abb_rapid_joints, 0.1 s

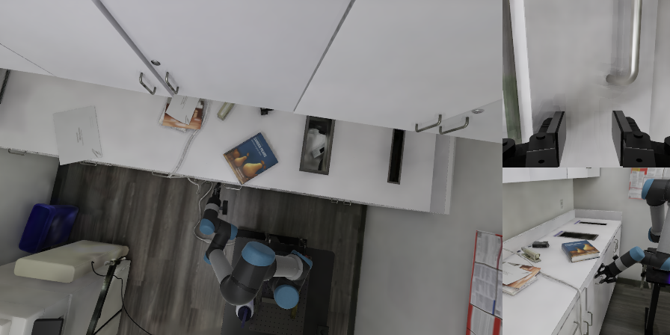R joints -290 -126 -120 -5 47 153, 475 426 -76, 72 -1 -69, -69 1 -72, 33. Camera 479 235 1349, 9 1 -100, 13 -99 0
MoveAbsJ [-289.8,-126.3,-120.0,-4.9,47.0,153.3], vmax, fine, tool0;
g_MoveTo 33.4;

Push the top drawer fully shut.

MoveAbsJ [-290.3,-126.5,-119.6,-4.7,47.2,152.8], vmax, fine, tool0;
g_MoveTo 33.6;
